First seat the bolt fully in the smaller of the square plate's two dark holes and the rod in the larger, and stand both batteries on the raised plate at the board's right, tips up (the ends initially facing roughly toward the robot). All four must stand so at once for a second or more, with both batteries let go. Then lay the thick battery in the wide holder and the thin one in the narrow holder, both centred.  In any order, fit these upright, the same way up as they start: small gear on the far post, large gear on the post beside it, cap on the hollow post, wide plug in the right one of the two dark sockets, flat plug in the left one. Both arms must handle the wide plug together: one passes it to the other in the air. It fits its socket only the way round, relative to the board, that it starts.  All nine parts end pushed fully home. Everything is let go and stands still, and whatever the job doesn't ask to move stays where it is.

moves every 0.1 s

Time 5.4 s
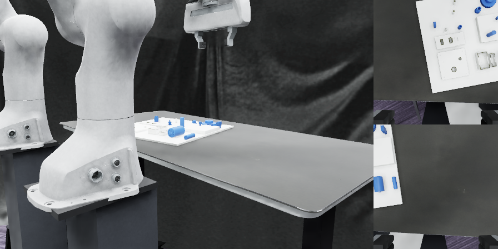C510 R519485462502600499571498430078e435400382 L431485550501600498569498427078e347400471

R508500491 L510507499500499500460
R517501483 L520514498500499500460
R527501473500501501500 L532522497500498500465
R535502465 L542531495499497501487
R539502462 L548537494498496501508
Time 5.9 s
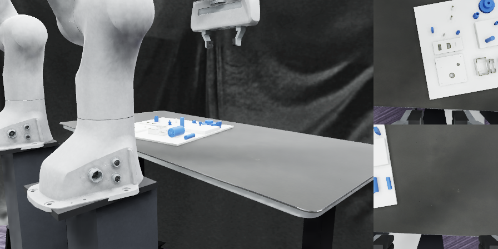C510 R524485456501600500570499428078e435400382 L437488550503600502569499428027e351398474

R530503471 L538531496497497502500
R530504473 L539530497496497502500
R531505474499499500500 L541529498496497501500
R536506470 L547531497497496500500
R532506474 L540527496497496501500
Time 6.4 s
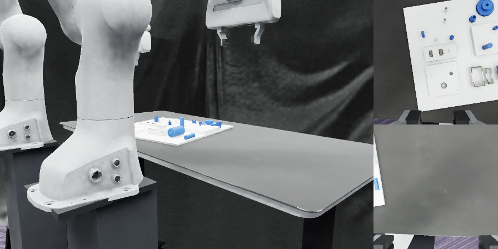C510 R532485447501600502569500428078e436399382 L448496549502600501571500429028e362394482

R529506477498499501500 L542530495497496501500
R525506480 L543531496497496501500
R525505481 L547533496497496500500
R521505484 L540529496497497500500
R516505488 L541531496497496501500
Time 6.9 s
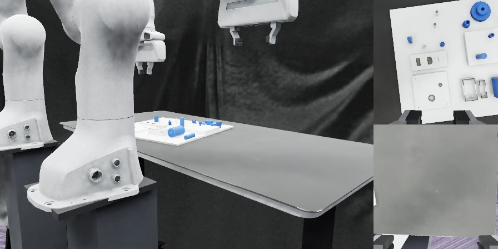C510 R540485440500600502569501428078e439398385 L462506548501600501573500431028e376393493

R512505492 L543532496497496501500
R509505495 L546534496498496501500
R508504495 L539530497498497501500
R508504495 L540532497499497501500
R508504495 L541533499500497501500
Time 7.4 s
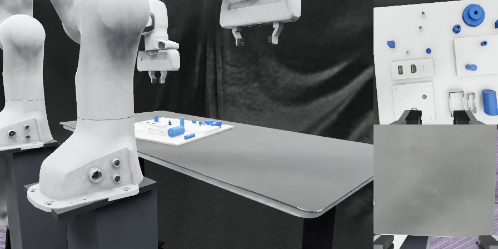C510 R541485439500600501569501428078e440397385 L473513547502600499575498434028e387394501

R507504496 L545534499500497501500
R505503497 L538530498
R503502498 L540532498
L541533499500498502500
L545535499501497502500
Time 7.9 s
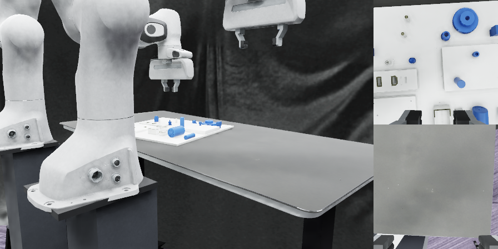C510 R543487438500600499570500429078e442397387 L486522546502600498577498436028e400399509

L538531499501498502500
L540533499501498501500
L541535499501498501500
L544536500501497501500
L537531501
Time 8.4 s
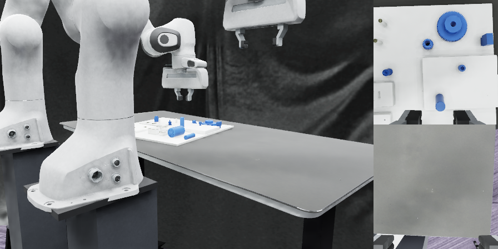C510 R543487438500600499570500429078e442397387 L498530544501600498579498438028e411406515

L536532501
L533531502501498501500
L531529502502498501500
L528527502502498501500
L523524503
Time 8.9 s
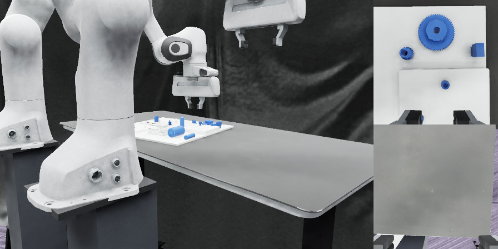C510 R543487438500600499570500429078e442397387 L509538543501600498580498440028e420413519

L517523503
L512522503
L508521503
L506520503
L506519503
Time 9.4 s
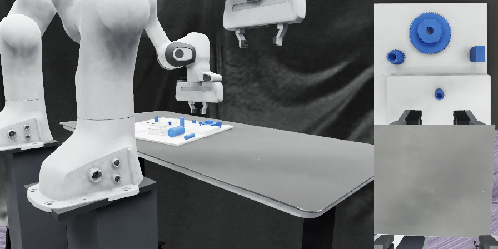C510 R543486438500600500570499429078e441397387 L512542543501600497580498440028e424417520

L506519502
L506518502
R498501500 L506516502
R498502500 L506513502
R498501500 L505511502
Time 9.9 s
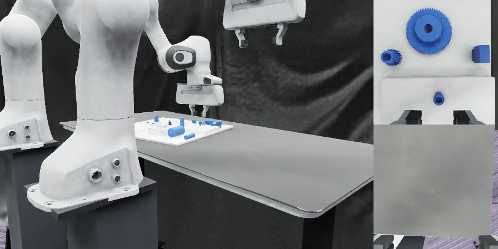C510 R543486438501600500570499429078e441397386 L512545544501600497580498440028e425419521

L505510502
L504509502
L504509502
L504509501
L503507501
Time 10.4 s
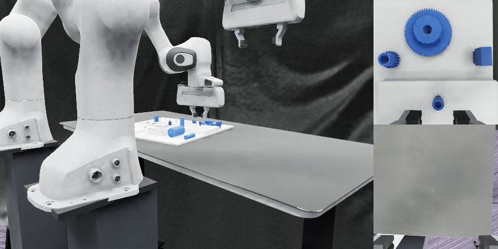C510 R543486438501600500570500429078e441397386 L513547544500600499580499441028e427420520

L502504501
hold
hold
L499497500
L499498500
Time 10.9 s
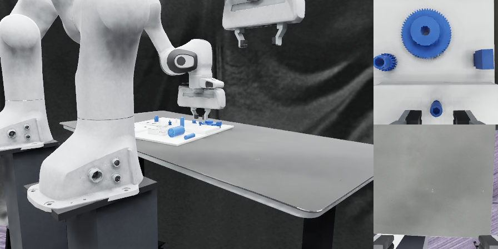C510 R543486438501600500570500429078e441397386 L514548544500600499580499441028e428421521

L498498499
L498498499
L498498499
L498498499
L498498499
L498498499
L499503500
L499506500
L499509500
L499512501
L499512501
L500514501
L500516501
L501514501
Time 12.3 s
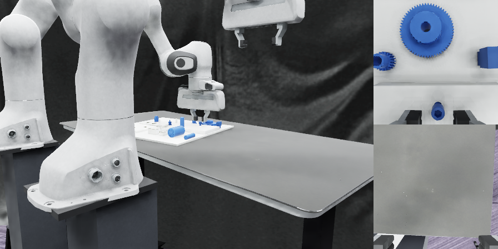C510 R542486438500600500570500429078e441397386 L513550544500600499580500440028e428422521

L501513501
L502511501
L502509501
L502507501
L503507501
L503506501
L503506501
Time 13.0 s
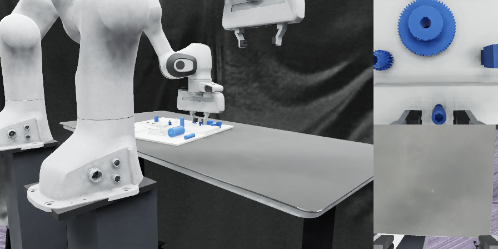C510 R542486438500600500570500429078e441397386 L513552544500600499580499441028e429423521

L502506501
L502505501
L503503501
L503501501
L502499500
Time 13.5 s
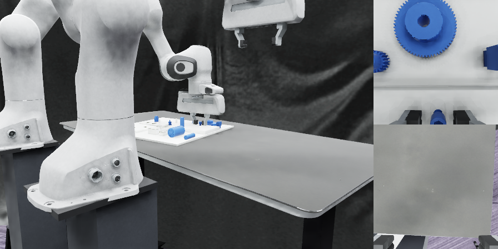C510 R542486438500600500570500429078e441397386 L513553544500600499580499441028e430424522

hold
hold
hold
hold
L499499500500499500472
L499499500500499500472
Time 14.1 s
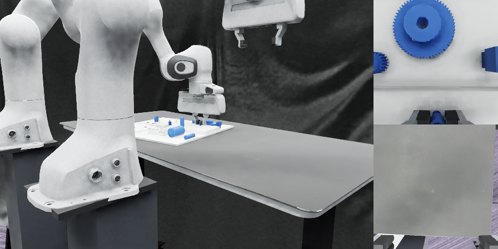C510 R542486438500600500570500429078e441397386 L514553544501600499581499441012e430424522

L499499500500500500488
L499499500500500500489
L499499500500500500489
L499499500500500500489
L499498500
L499497500
L499495500
L499494500
L499491500
L499489500
L499486500
L499483500
L499472500
L499462500
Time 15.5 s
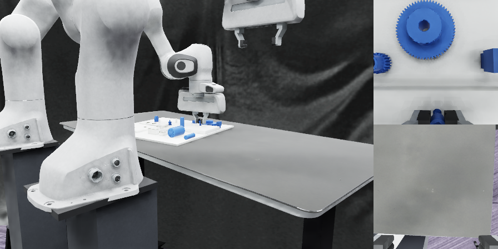C510 R542486438500600500570500429078e441397386 L514551545500600500581500441012e429423521

L487451499499500501490
L474444498497500501490
L457455496496500502490
L443471494494500503490
L436485492492500503490
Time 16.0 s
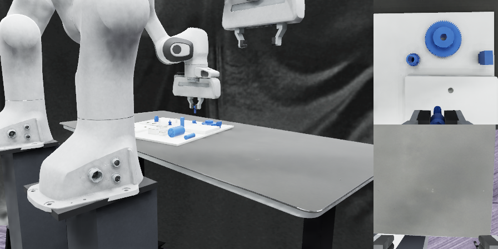C510 R542486438500600500570500429078e441397386 L506538547498600501581502441012e421414518

L448494490492500502490
L450496490493501501490
L452495490493501500490
L448494490493501500490
L458493491494500499490
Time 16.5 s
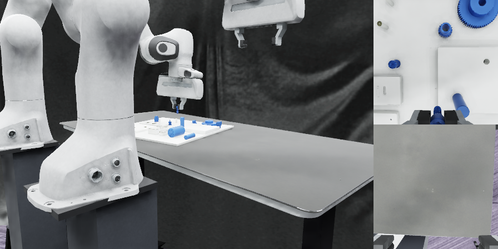C510 R542486438500600500570500429078e441397386 L490538546493600496581503441012e413408517

L455492491494500499490
L453492491494500499490
L448493490493500500490
L457493491495500499490
L456494492495500499490
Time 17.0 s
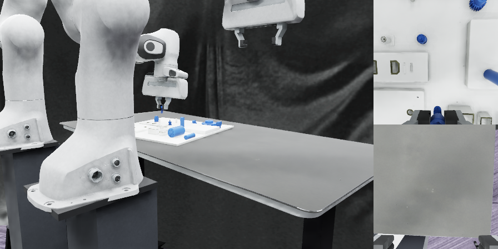C510 R542486438500600500570500429078e441397386 L475538546490599491581503442012e406404516

L454494491495501499490
L452496491494501499490
L458506492495500499490
L467513492496500498490
L477515492497500498490
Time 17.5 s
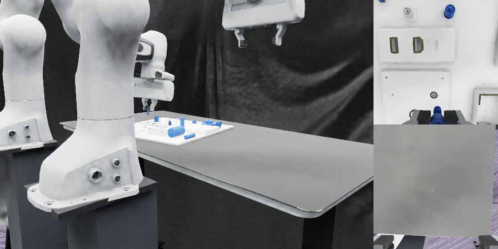C510 R542486438500600500570500429078e441397386 L462540545488599488581503441012e402401514

L486517493497500497490
L492518494497500497490
L495519496497500498490
L496520497497500498490
L497519498497500498490
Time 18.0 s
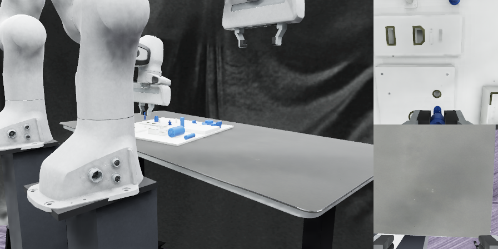C510 R542486438500600500570500429078e441397386 L460544544489599488581502441012e403402516

L497515498497500498490
L497513499497500499490
L498511500
L498510500
L499510501
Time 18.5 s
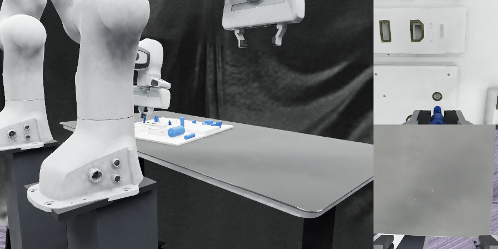C510 R542486438500600500570500429078e441397386 L460547543489599487581502441012e405403517

L500510500
L500510500
L500509500
L500508501
L500508501
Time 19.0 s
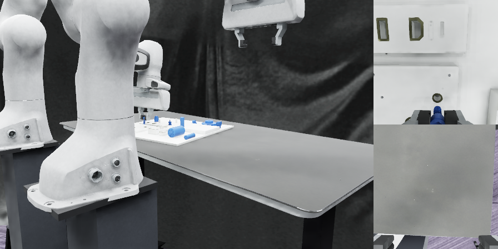C510 R542486438500600500570500429078e441397386 L459548543489599487581502441012e405404518

L500507501
L500506501
L501505501
L501502500
hold
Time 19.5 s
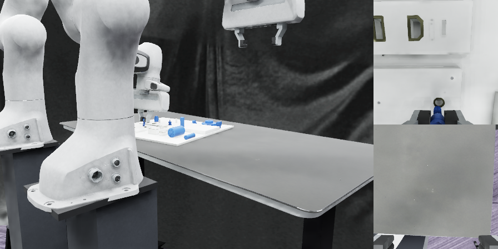C510 R542486438500600500570500429078e441397386 L459550543490598486581500441012e407405520

L502499499
L501498499
L501499498
L500499498
L500499498
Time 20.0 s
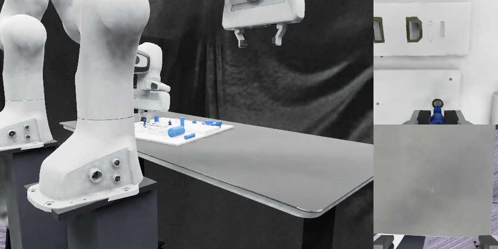C510 R542486438500600500570500429078e441397386 L460550543490598485581500441012e407405520

hold
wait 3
L500499501502500499490
L500500502504500497490
L500501502504500497490
L498502500503500499490
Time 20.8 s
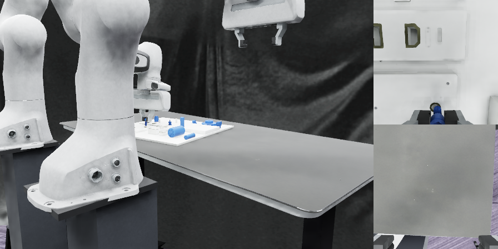C510 R542486438500600500570500429078e441397386 L461550544492599487581498441012e407405520

L496503499
L496503499
L496504499
L496504499
L496505499
L496505499
L496505499
L496504499
L497504499
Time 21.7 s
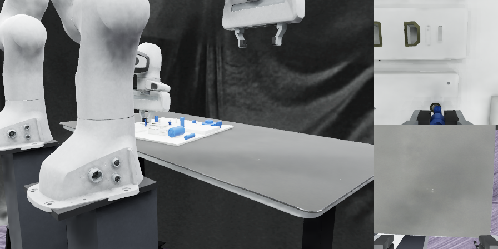C510 R542486438500600500570500429078e441397386 L460551544493599487581498441012e407405520

L497503499
L498502500
hold
hold
hold
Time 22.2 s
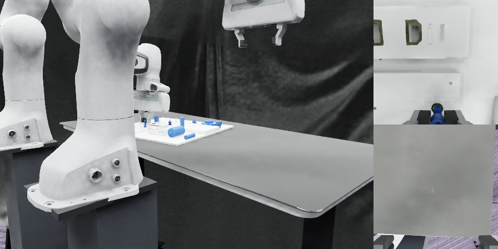C510 R542486438500600500570500429078e441397386 L460551544492599489581500441012e407406520

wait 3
L500500501
hold
L500500502
L501500502
L501501503
L501501503
L501502503
L501502502
L501502502
L501502502
L501502502
L501502502
L501502502
L501502502
L501502502
L501502501
L500502501
hold
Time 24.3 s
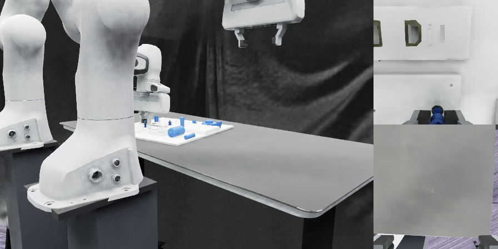C510 R542486438500600500570500429078e441397386 L460552544492599489581500441012e408406520

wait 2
L499500500501500499490
L499500498
L498500498503500497490
L498499498505500495490
L498499498507500494490
L498499498508500493490
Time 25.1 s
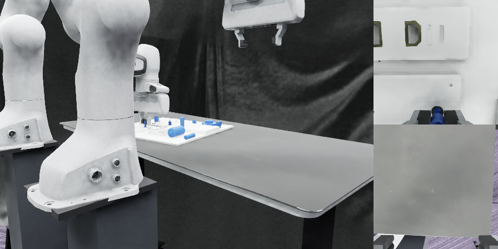C510 R542486438500600500570500429078e441397386 L460552544495600493580500441012e408406520

L498499498508499494490
L498499498508499494490
L498498498507499495490
L499498498506500495490
L499498499504500496490
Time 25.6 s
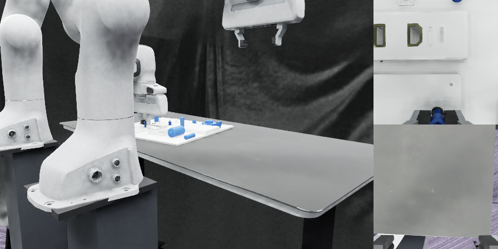C510 R542486438500600500570500429078e441397386 L460553544501600501580500441012e410406517

L499498499502499497490
L499498499
L499497499
L499498499
L499498499
L500499499
L500500499
L500500499
L500500500
hold
L500500499
L500500499501500499517
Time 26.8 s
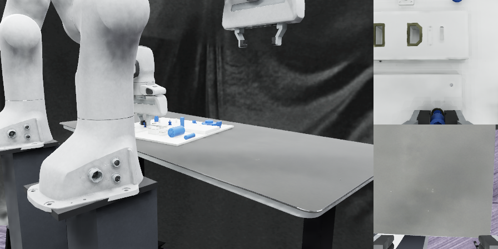C510 R542486438500600500570500429078e441397386 L460554544502600502581500441012e411406517

L500500499501500499517
L500500499500499499517
L500499498
L502497498
L502495498
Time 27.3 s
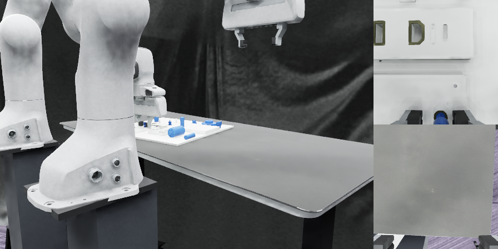C510 R542486438500600500570500429078e441397386 L459555544502600502581500441027e412407518

L502495498
L501495498
L501495498
L500495499
L500495500
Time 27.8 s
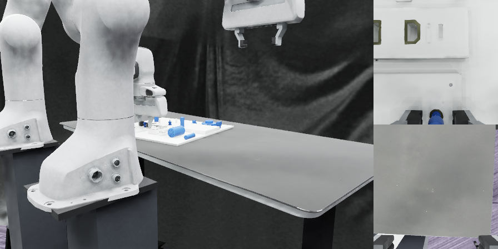C510 R542486438500600500570500429078e441397386 L460555543502600502581500441027e412407518

L499495501
L499496501
L498497500
L497498499
L497500498
